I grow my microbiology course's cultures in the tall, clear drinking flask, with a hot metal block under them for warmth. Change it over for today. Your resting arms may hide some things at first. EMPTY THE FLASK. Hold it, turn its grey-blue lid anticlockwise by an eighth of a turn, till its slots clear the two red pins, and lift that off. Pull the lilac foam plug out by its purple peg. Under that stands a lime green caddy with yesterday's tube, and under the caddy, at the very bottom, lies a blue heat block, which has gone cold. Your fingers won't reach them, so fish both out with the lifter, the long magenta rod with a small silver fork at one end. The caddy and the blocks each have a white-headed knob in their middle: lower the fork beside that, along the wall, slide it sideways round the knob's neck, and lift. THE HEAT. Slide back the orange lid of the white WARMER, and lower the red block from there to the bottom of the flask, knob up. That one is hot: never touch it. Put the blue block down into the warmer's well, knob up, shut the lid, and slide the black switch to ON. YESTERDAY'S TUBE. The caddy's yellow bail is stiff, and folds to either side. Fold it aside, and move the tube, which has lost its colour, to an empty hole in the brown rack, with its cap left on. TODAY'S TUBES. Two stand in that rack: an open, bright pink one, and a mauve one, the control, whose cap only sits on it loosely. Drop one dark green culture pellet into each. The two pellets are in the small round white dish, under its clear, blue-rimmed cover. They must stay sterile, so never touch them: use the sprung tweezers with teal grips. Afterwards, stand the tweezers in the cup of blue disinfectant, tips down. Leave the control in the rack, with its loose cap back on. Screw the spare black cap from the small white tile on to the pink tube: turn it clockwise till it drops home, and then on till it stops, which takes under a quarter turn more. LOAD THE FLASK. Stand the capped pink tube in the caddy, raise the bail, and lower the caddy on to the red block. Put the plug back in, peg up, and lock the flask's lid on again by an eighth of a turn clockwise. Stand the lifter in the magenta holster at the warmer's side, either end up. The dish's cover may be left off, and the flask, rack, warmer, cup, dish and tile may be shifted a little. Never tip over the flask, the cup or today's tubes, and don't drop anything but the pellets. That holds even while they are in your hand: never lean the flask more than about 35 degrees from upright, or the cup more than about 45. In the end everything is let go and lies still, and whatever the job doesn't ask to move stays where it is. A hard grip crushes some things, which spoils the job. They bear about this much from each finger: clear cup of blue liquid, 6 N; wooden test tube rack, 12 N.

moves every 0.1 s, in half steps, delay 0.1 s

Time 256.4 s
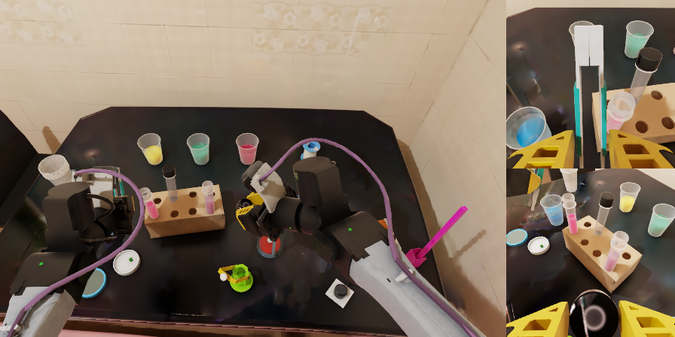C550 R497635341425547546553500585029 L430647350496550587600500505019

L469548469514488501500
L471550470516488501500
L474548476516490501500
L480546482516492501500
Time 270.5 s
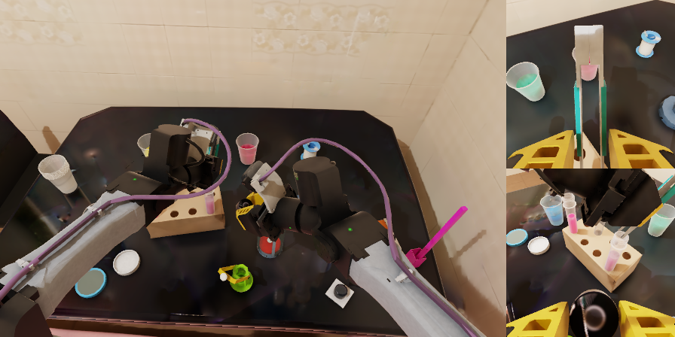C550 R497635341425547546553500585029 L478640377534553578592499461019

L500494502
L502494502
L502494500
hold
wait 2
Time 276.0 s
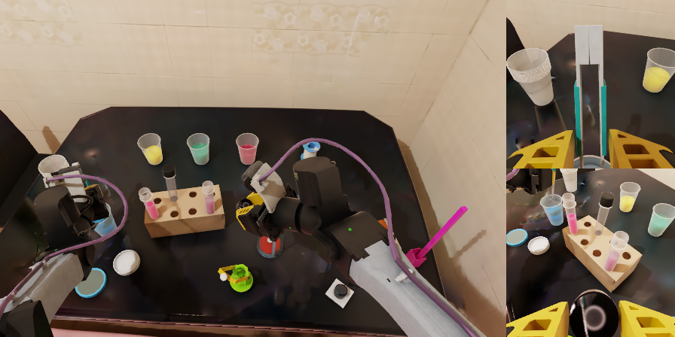C550 R498635341425547546553500585029 L402657368471533590595499531019

L496498498
L496498498
hold
hold
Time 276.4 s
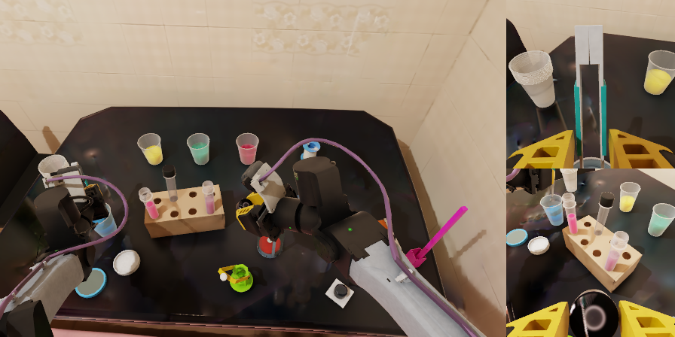C550 R498635341425547546553500585029 L401656368470532590595500532019

hold
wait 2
R489494509494504497490 L502510498
R479488518485508493490 L502518498502500500500
R465478541477514488490 L502534496
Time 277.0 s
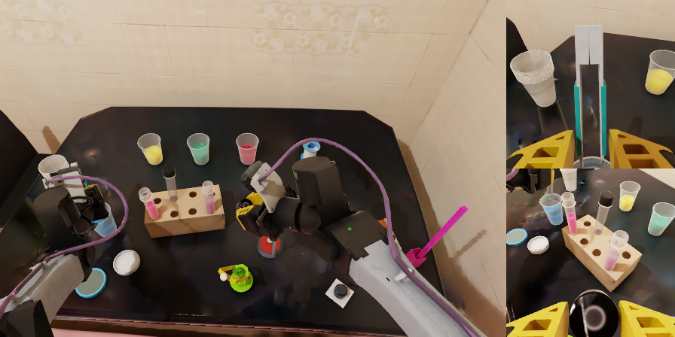C550 R497635343426550546554502584029 L401658368469532590595500532019

R457472554471516484490 L500546498
R453484560466518483490 L500546500
R457502560464522479490 L500538500
R462516551464522479490 L500524502508502501500
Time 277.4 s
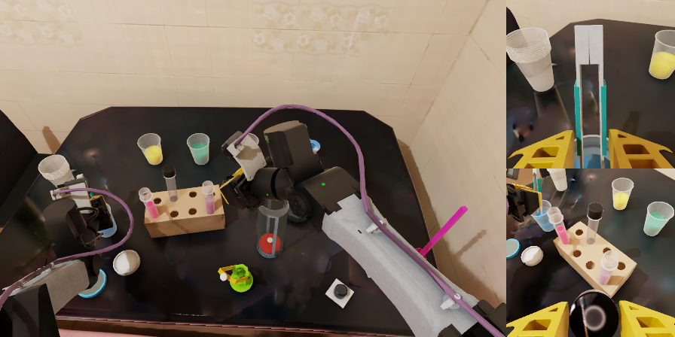C550 R488629355433559545560508580029 L401668366470535589595500532019

R462528549466522477490 L500514504508502501500
R464536549468522477490 L501508506506502501500
R466538543470520477490 L503506506506502501500
R467552539472522476490 L504510504
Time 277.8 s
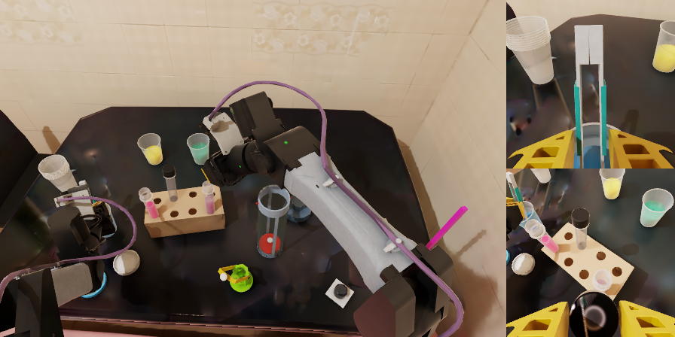C550 R480632366442570542567512573029 L401671366469533589594500533019

R467560535474522476490 L504518502500502500500
R476554522478520478490 L504516502
R485558509480516482490 L504506504
R495564494481512484490 L504502504
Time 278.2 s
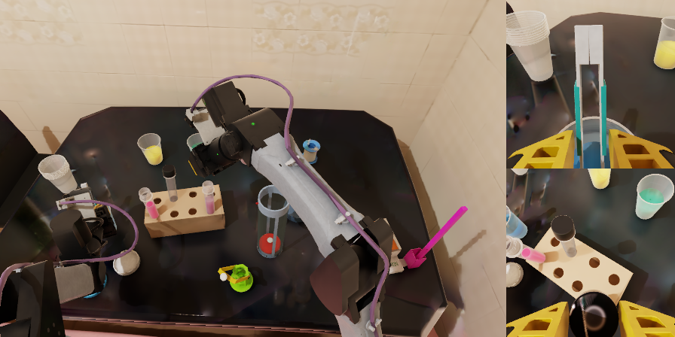C550 R474639373452578539574513566029 L401673365469533589594500533019

R499556494487508489490 L504502504
R496552496491506493490 L504504504
R495554492493504493490 L504504504
R495550492495502494490 L504504502
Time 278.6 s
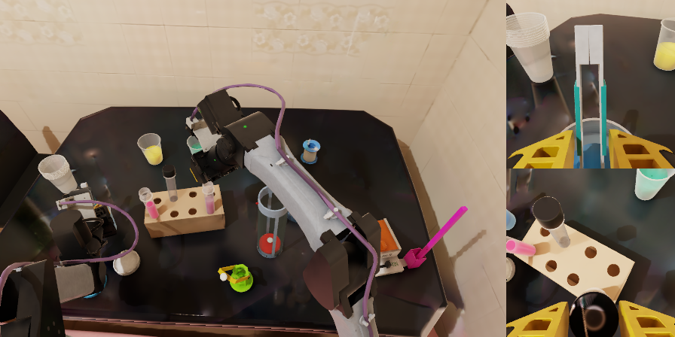C550 R476647372457583535577514563029 L401673365469533589594500533019

R492526497 L504502502500502498507
R490504499 L504500502500502498507
R488486501508500503490 L504500502
R490488501506500503490
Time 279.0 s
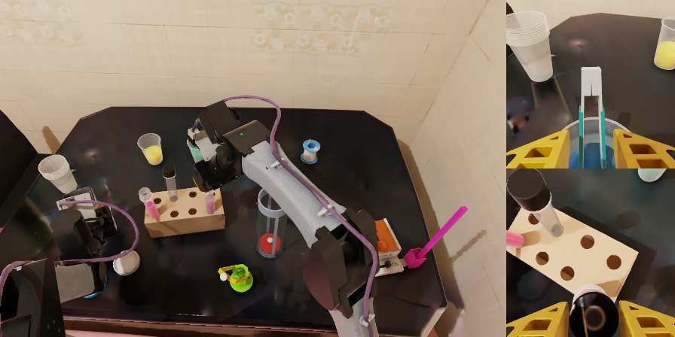C550 R476652372458584533577514562029 L401673365469533589594500533026

R492488497
R492484497
R494486497
R496486496
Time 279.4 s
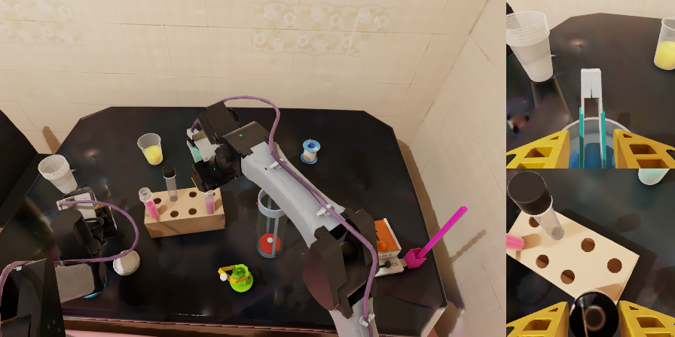C550 R475652372458584534577513563029 L401673365469533589594500533026

R500486498
R504486500
R504488500 L503498494498500498500
R502494500 L505494488494500499500
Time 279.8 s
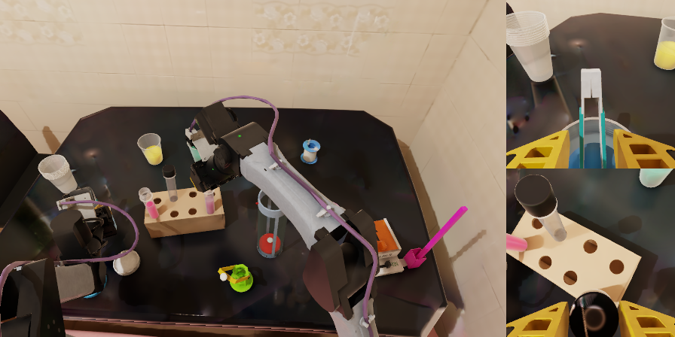C550 R474651371457583535577513563029 L401673365469533589594500533026

L508484479494500499500
R500504500 L510474473
R500504500 L513468461496500498500
R500504500 L516476452494500497500
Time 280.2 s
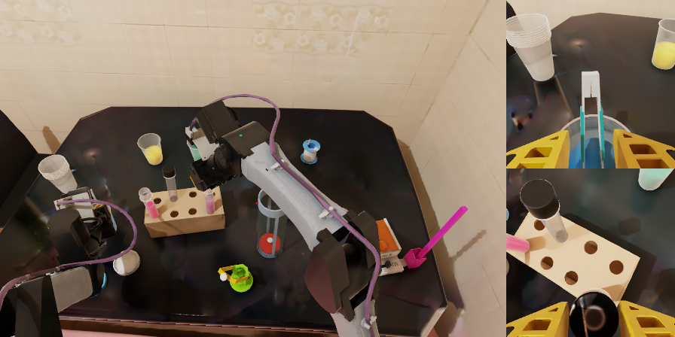C550 R474650371457583535577513563029 L402669363469533589594500533026

R500504500 L516490454492500497500
R500504500 L516500458492500497500
L513508465490500497500
L511504465492500497500
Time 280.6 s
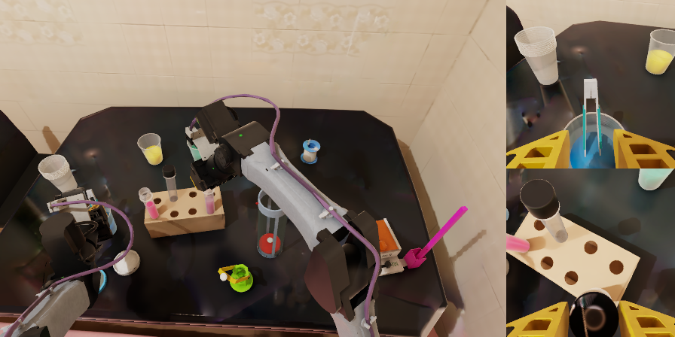C550 R474650371457583535577513563029 L404664357469533589594500533026

L510498471494500499500
L508500475
L508502481496500498500
L507500483
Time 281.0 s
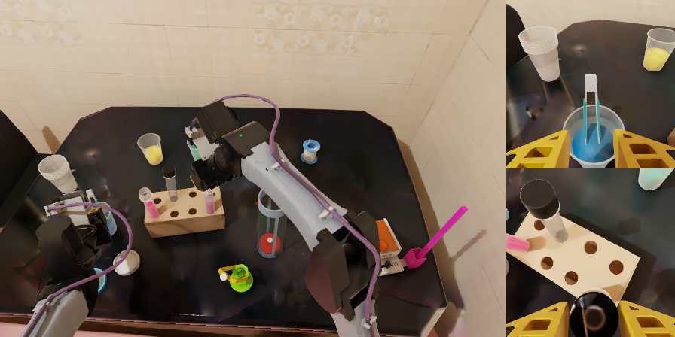C550 R474650371457583535577513563029 L405662354469534589594500533026

L505494488500500500500
L503490488504500502500
L501492492
L501496492
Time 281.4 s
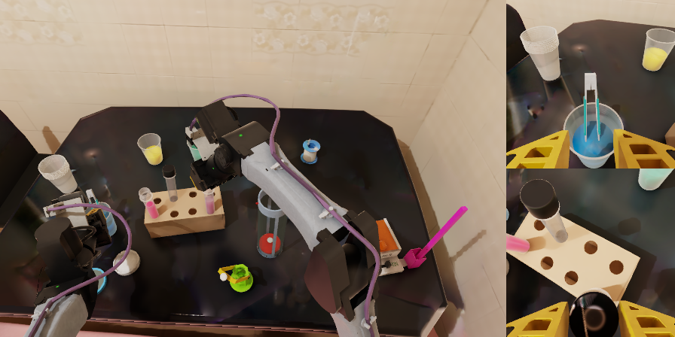C550 R474650371457583535577513563029 L405661353469533589594500533026

L503498494
L504498496
L504498496
L504498496
L502498496
hold
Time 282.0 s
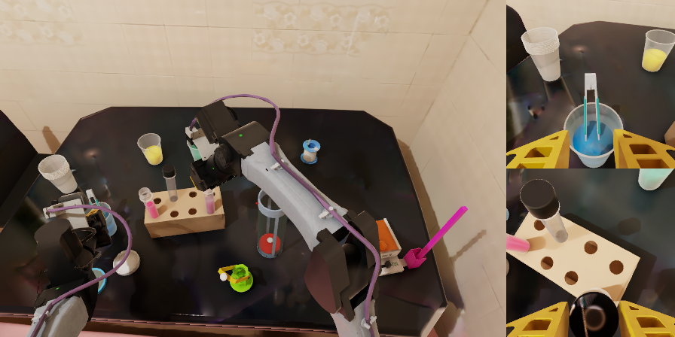C550 R474650371457583535577513563029 L405660353469532589594500533026

hold
hold
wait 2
R502506504 L506492505499502492500
R506508505500502500490 L511482509501504484500
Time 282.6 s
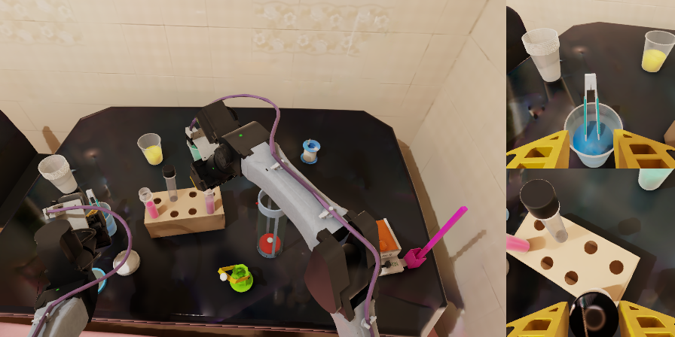C550 R474650371457583535577513563029 L406661353469533589594500533026

R506512505 L513484511497504468500
R507510507 L513480513498502458500
R505500508 L511482511498500450500
R505496506 L511492507493498444500
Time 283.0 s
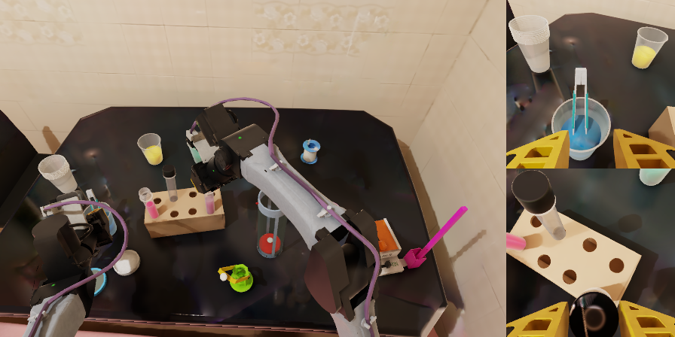C550 R475653371458584534577513563029 L408660353476539589594486531026

R503492506 L511496507491496441500
R503486506 L513498509489496439500
R503486506 L515500507487496439500
R503488506 L514502505487494439500
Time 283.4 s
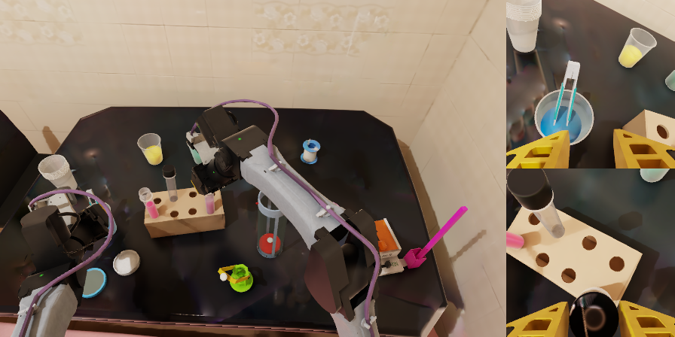C550 R475654371458584534577513563029 L409660354486548587586463535026

R500492504 L514502505487494439500
R498498500 L514500505487492439500
R498502498 L514500505485492439500
R498504496 L516498505485492439500
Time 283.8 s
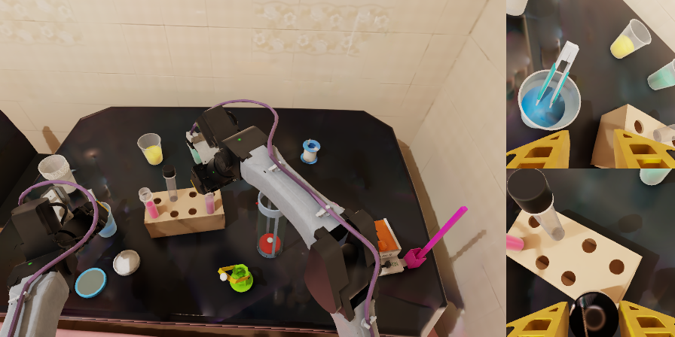C550 R474655371458584534577513563029 L411660354497556583572444541026

R496502496 L516496505485490441500
R496502496 L516498505485490441500
R498502496 L516498505483488441500
R502508496 L514498503483488439500
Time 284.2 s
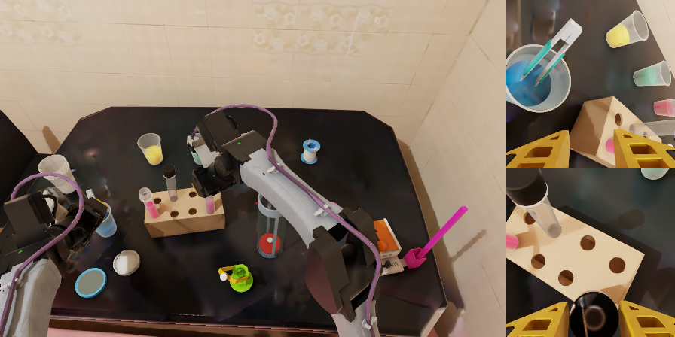C550 R475657371457584535577513562029 L413660354508561579553430548026

R502506496 L514496503483488439500
R500506496 L516496503483488439500
R500506496 L518496504481488441500
R502506496 L518496504481488441500
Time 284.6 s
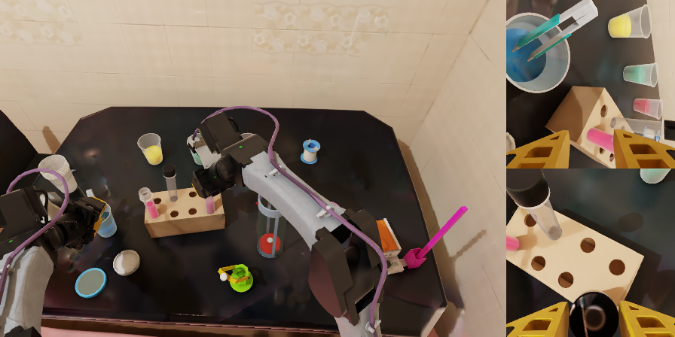C550 R475657371457583536577513562029 L415661354519563575530423557026

R502508496 L518494504479488442526
R502508496 L516494503479486440526
R502506496 L518494502479486440513
R502506496 L518496500477486440500
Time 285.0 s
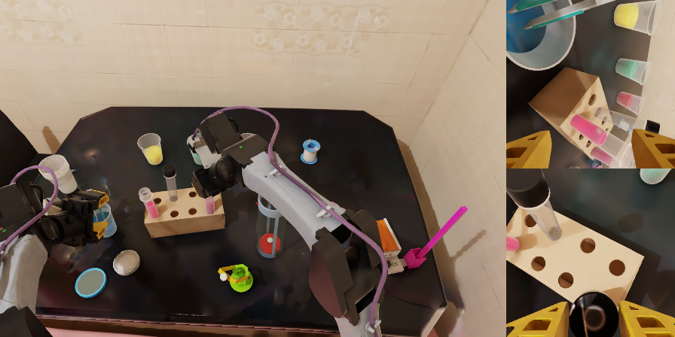C550 R475657371456582536577513562029 L417660355530563571506424565051

R501506494 L520496502477488440500
R502506496 L520496502475488440500
R502506496 L520494502475488440500
R500506496 L520494502475486440500
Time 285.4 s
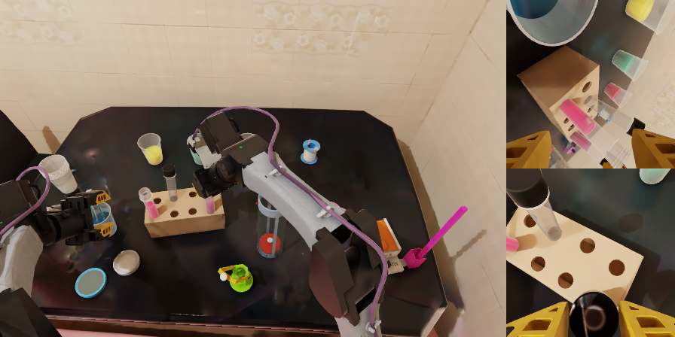C550 R475657371457582537577513562029 L419661355542561567484432572051

R500506496 L520494502473486440500
R500506496 L522494502473488440500
R500506496 L524494504471490438500
R500506496 L526494504471490438500
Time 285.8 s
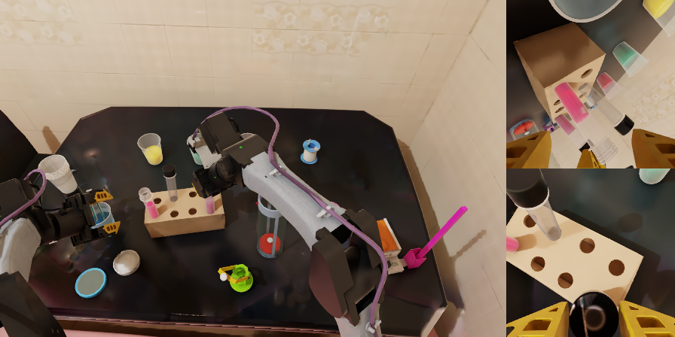C550 R475657371457582537577513562029 L422661355552557564465447577051

R500506496 L532494503469492438500
R500506496 L539494505467494439500
R502504496 L541496505465496439500
R500504496 L541498506465496439500
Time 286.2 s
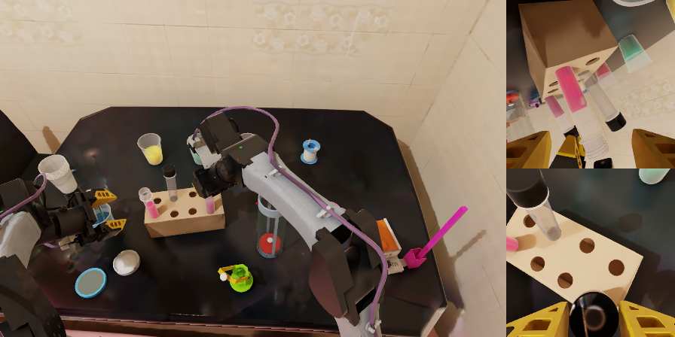C550 R475657371457582537577513562029 L425661356562551560450466580051

R500504496 L543502504467500447500
R502506496 L538504503470500454500
R500504496 L532502503475502464500
R500504496 L528502504477502468500
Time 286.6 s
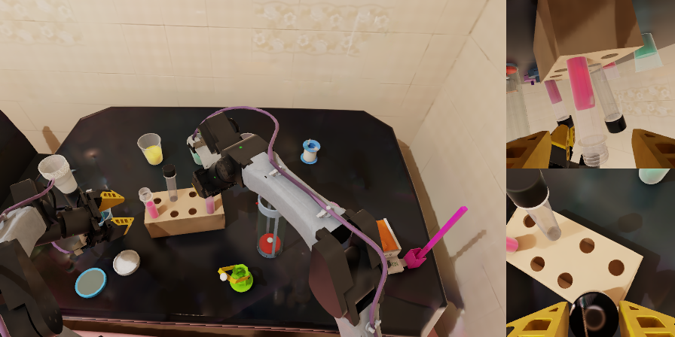C550 R475657371457582537577513562029 L429663357570546555445485582051

R502504496 L524502502480502474500
R502504496 L524504502482504477500
R502504496 L524506502484504479500
R500504496 L522506504484506481500
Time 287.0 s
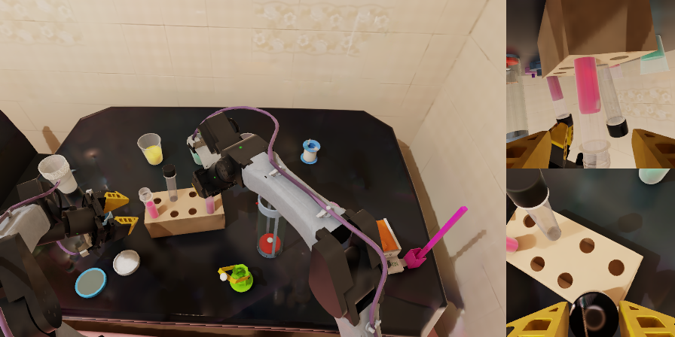C550 R475657371457582537577513562029 L431664357572545553445491583051

R502504496 L518504502486504483500
R500504498 L514500503489504485500
L512496501491502485500
L512496501491502485500
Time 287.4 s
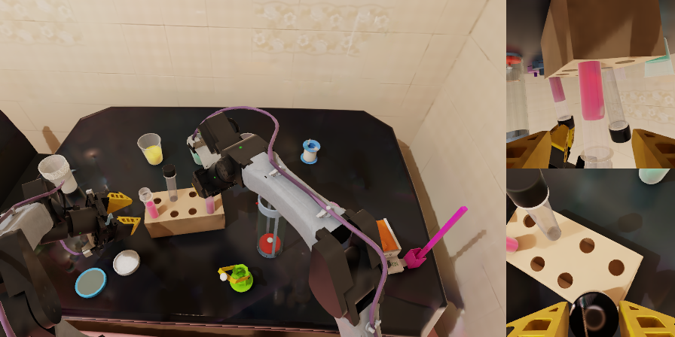C550 R475657371457582537577513562029 L432665357573544551446493584051

L512496501491502485500
L512498501491502487500
L510498499491502489500
L508498497493502491500
L504498498495500494500
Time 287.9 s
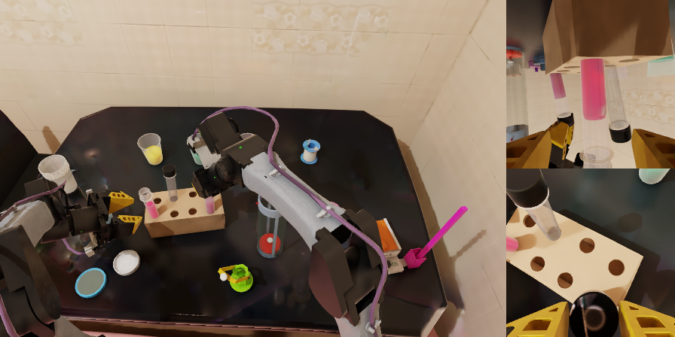C550 R475657371457582537577513562029 L433665358576542549446498584051

L504500498
hold
hold
hold
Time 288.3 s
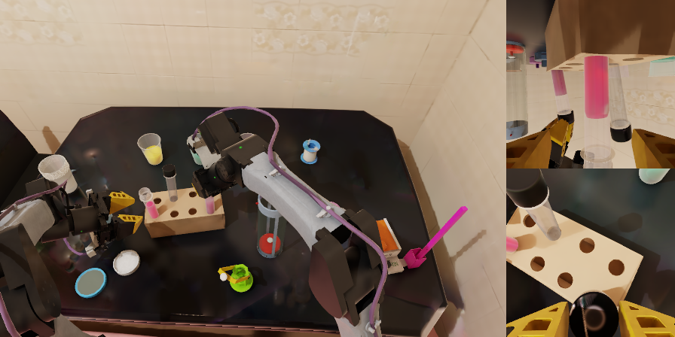C550 R475657371457582537577513562029 L434665358577542549446500584051

hold
R500502500500498498522
R500502500500498498522
R500502500500500498519
R495492512
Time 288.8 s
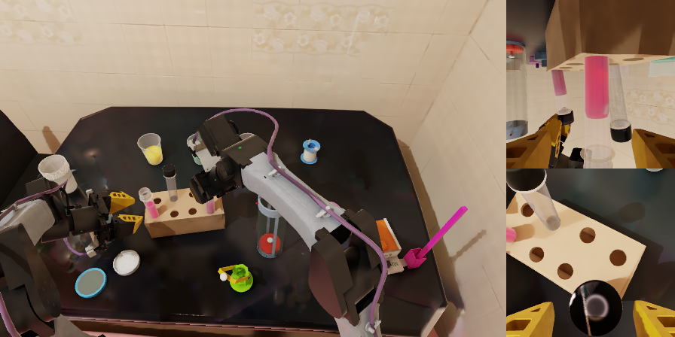C550 R476659369459585533577513562050 L434665358577542549446501584051

R499468512506500505500
R505448508506500505500
R514430499506500503500
R522418494506502503500
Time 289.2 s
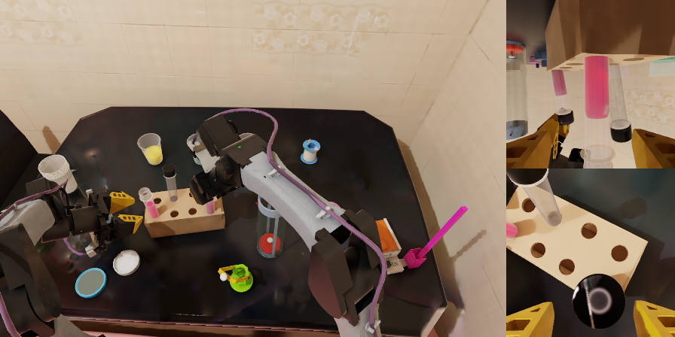C550 R476656368460585533577513562050 L434665358577542549446501584051

R530406477504500500500
R535392463502500498500
R552372451502502496500
R569364444499504494500
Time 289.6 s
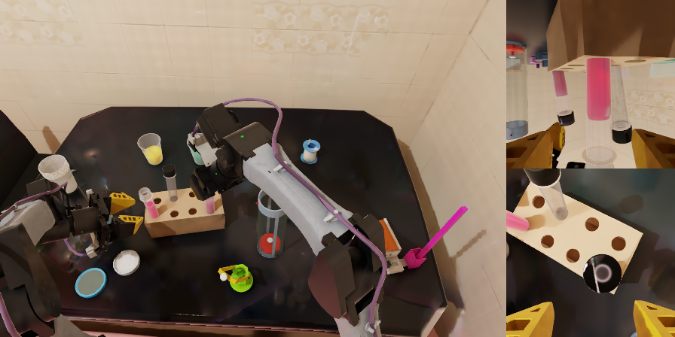C550 R479647365461587530578513562050 L434665357577542549446501584051

R583382437499504492500
R591398434499506492500
R591420438499506492500
R594428446503508494500
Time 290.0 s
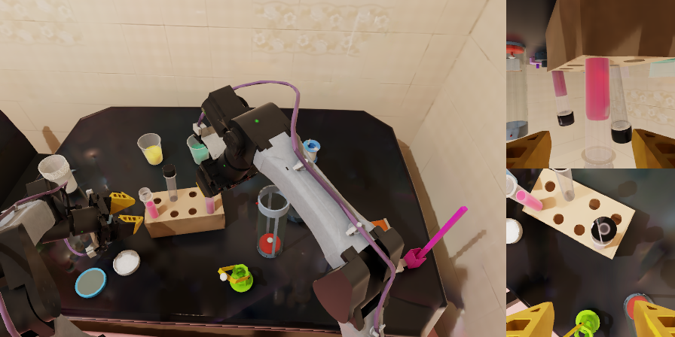C550 R487635355466590526579513560050 L434665358577542549446500584051

R594432450508510497500
R584442455510510497500
R586456454510510497500
R586472454508510497500
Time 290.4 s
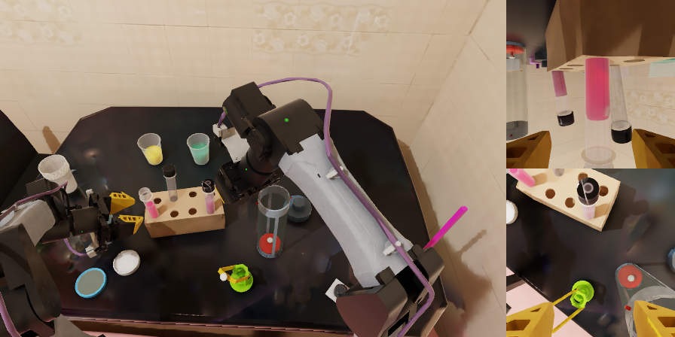C550 R498630347469591527581511557050 L434665358577542549446500584051

R588484454506512495500
R587486458508512497500
R585492461510514497500
R583498463510514497500
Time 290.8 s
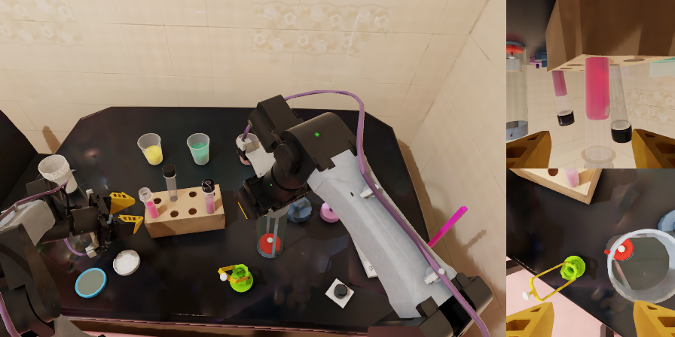C550 R510633338475594524585510552050 L434665358577542549446500584051

R578504469512514499500
R574508473514516501500
R572512478514516499500
R571516480514516499500
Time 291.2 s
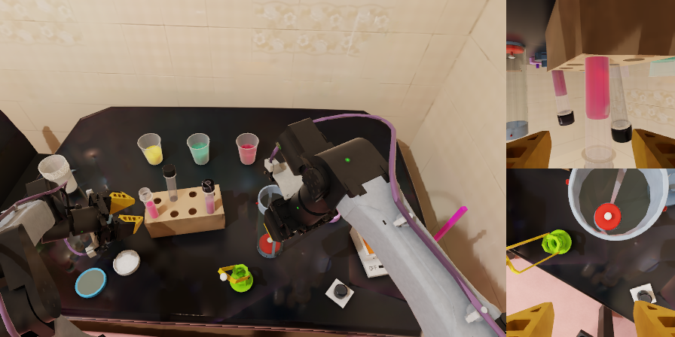C550 R522638330480596522589508545050 L434665358577542549446500584051

R569520484514518499500
R569526484514518499500
R567530486514520499500
R565532488514520499500
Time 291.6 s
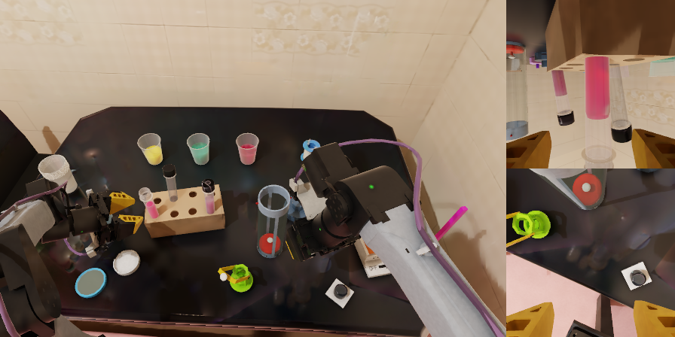C550 R533646324485597521593507536050 L434665358577542549446500584051

R561534491514520499500
R560540495514520497500
R558544497514520497500
R556546501514520497500
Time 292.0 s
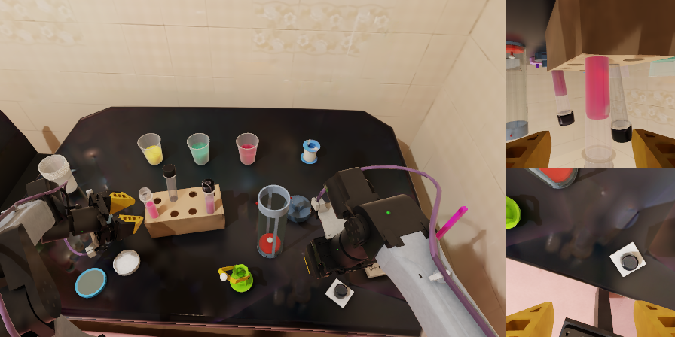C550 R542656319489597520597506525050 L434665358577542549446500584051

R555548505514522495500
R553552509514520495500
R549554512514520495500
R544558518512518495500
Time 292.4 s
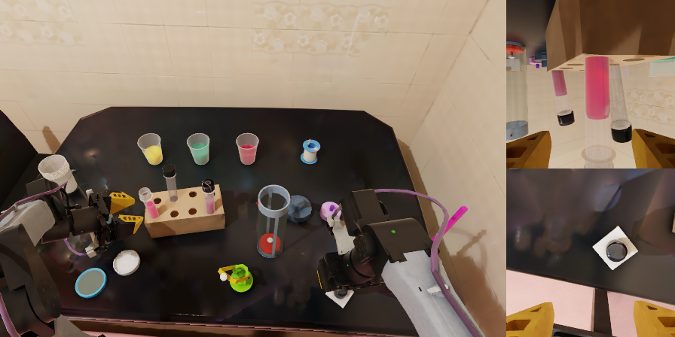C550 R549668316494598517599504513050 L434665358577542549446500584051

R534558523512514495500
R528556528512510495500
R525544528512508495500
R519536530510504495500
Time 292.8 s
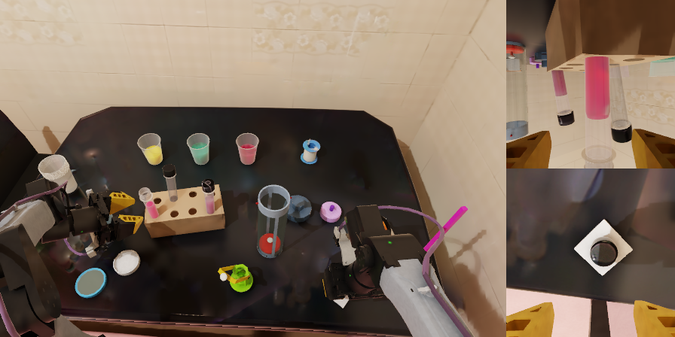C550 R553679315496599514600503507050 L434665358577542549446500584051

R515528531510502495500
R513528529510502495500
R512524523508502495500
R512518521510502495500
